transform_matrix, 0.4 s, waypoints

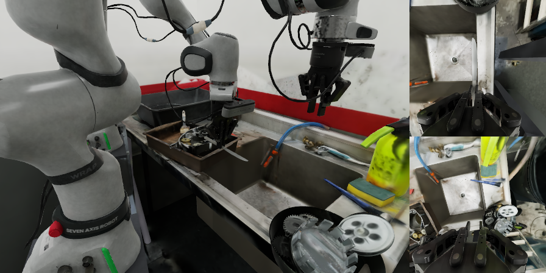R 569 -259 321, 0 0 -100, 9 -100 0, 28. L 387 -50 156, -1 0 -100, -97 -25 1, 11. Camera 65 -701 503, 34 85 -40, 93 -37 0
right matrix: 0.996 0.093 0.000 0.569 0.093 -0.996 -0.004 -0.259 -0.001 0.004 -1.000 0.321; gripper: 0.028
left matrix: 0.252 -0.968 -0.008 0.387 -0.968 -0.252 0.002 -0.050 -0.004 0.007 -1.000 0.156; gripper: 0.011

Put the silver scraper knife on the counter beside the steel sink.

right matrix: 0.996 0.094 0.000 0.569 0.094 -0.996 -0.004 -0.259 -0.001 0.004 -1.000 0.320
left matrix: 0.269 -0.963 -0.009 0.369 -0.963 -0.269 -0.002 -0.105 -0.001 0.009 -1.000 0.131; gripper: 0.000
